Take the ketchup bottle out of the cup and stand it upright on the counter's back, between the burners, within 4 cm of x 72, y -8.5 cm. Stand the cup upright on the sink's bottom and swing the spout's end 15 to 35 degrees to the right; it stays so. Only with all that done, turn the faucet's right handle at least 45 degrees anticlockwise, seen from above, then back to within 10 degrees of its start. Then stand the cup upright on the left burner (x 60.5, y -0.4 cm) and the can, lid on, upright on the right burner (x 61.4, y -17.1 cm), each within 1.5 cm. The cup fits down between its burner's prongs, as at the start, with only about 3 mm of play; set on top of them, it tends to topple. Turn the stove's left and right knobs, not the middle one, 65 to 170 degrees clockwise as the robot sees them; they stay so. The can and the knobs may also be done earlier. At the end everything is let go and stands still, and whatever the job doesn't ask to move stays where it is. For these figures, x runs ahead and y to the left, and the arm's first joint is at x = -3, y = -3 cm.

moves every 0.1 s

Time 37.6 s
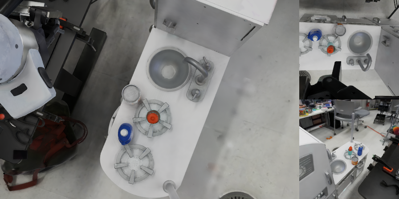C585 R455665285510598518527480594087e343584328

R503515500
R506529500499501501500
R507531500
R509539500
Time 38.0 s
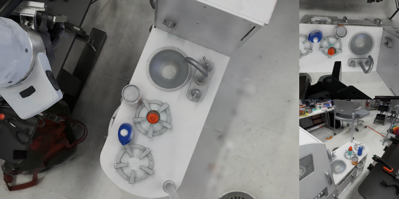C585 R456671285509598518527481594087e345584327

R511542500498502501500
R511546501
R509536501
R509537502499502501500
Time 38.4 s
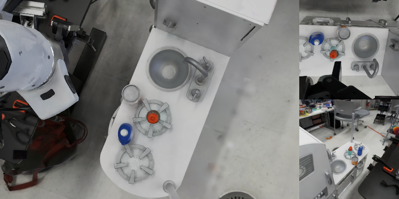C585 R459684284507598516528483594087e351584325

R510538501499502501500
R512543501498503501500
R510535502499503500500
R510537502499503500500
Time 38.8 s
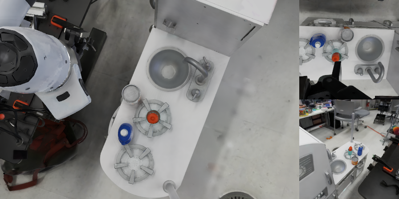C585 R461695284505599515529485594087e358584323

R510539502499503500500
R512543502499503500500
R510534503499503500500
R510536503499503501500
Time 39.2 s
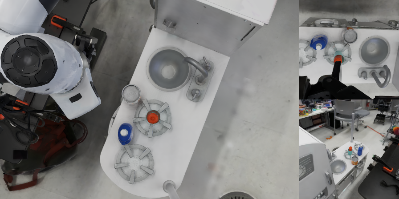C585 R463706284504599513530487595087e366584320

R511539503499504500500
R512544503499504500500
R510535503500503500500
R510537503500503501500
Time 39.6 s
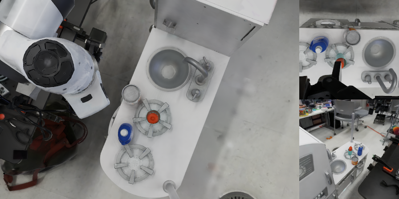C585 R465718284503599511531488594087e374586317

R512539502500504500500
R514543501499504500500
R513534501500503500500
R514537501500503501500
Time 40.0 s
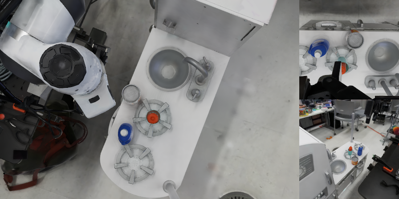C585 R467729284502599510532489594087e383589315

R516538501499504500500
R518543500499504500500
R515535501499503500500
R515537501500503501500
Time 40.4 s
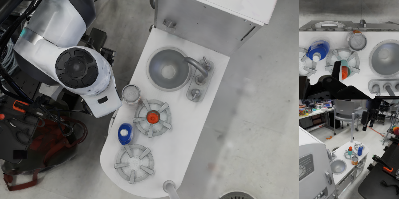C585 R469740285501600509534491594087e392594312

R516539500499504501500
R518544500499504500500
R515535500499504500500
R515538501500503500500
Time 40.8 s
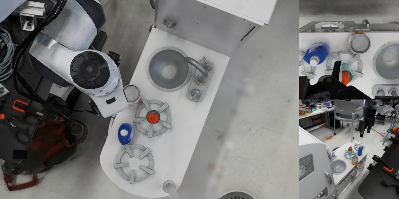C585 R472751285499600508535493593087e402600310

R516540500500504500500
R518545500499504500500
R515536500499503500500
R515539500499503501500
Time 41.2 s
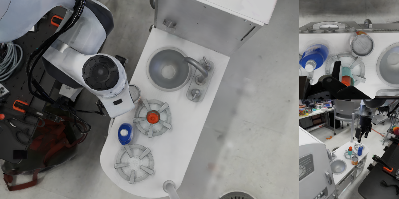C585 R474762285498600507536494593087e410607308

R516541500499504501500
R517545499499504500500
R515537499499503500500
R515540499499503500500
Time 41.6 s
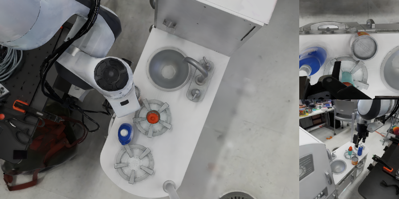C585 R477774285497600506537496593087e418616307

R516542499499504500500
R517546499498504500500
R515537499499504500500
R515539499498504500500
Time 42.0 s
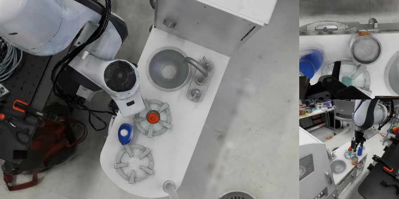C585 R479785285495600505539497592087e424625306

R515539498498504500500
R514538497498503500500
R513536497498503500500
R511527496498503500500
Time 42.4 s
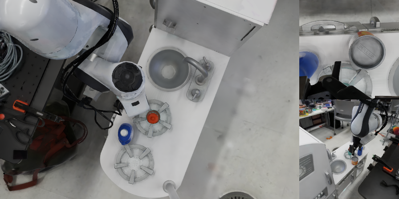C585 R482795286494600505540498592087e428634306

R510522496498503500500
R509518496499503500500
R508516497499503500500
R507514497
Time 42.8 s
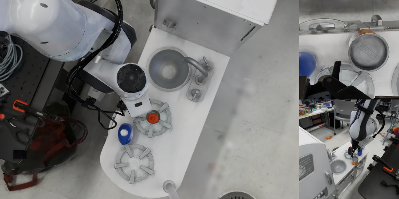C585 R483800285494600504540499591087e430639306

R506513498
R505512498
R505512498
R504512498
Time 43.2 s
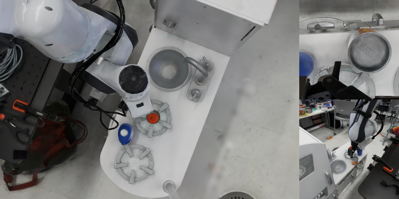C585 R484803285494600504541499591087e431642306

R504509499
R503506499
R503503499
R503501499
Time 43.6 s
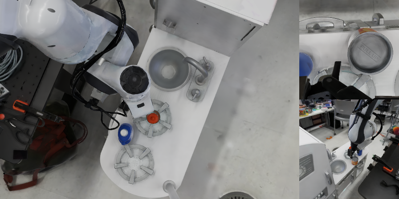C585 R485805285494600504541499591087e432644306

R502501499
R502501499
hold
hold
